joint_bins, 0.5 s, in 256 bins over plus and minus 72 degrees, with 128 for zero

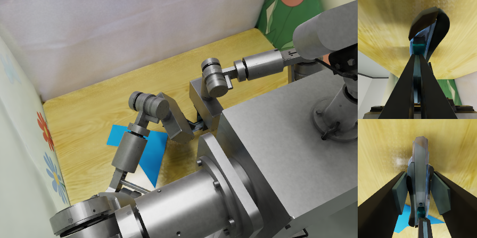R joints 157 -116 -7 46 73 -78 -15, 359 -15 71, 0 0 -100, -100 0 0, 33. L joints -105 -102 137 -96 -25 89 -143, 353 43 92, -1 -55 -83, 100 -1 0, 0. Camera -123 306 992, 49 -23 -84, -43 -90 0

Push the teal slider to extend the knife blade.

128 128 128 128 128 128 128 0 124 128 136 134 126 121 122 0
